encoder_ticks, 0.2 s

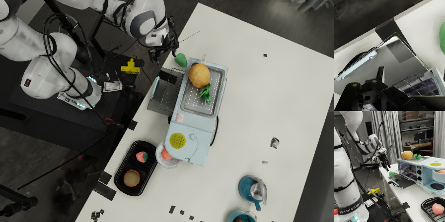R joints -5 -6 46 -150 -26 147 103, 365 252 126, 24 -19 -95, 64 77 0, 86. Camera 497 -180 947, -7 22 -97, 96 29 0
1990,1978,2570,341,1750,3718,3215,86

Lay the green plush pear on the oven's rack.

2016,2234,2569,534,1555,3634,3364,86
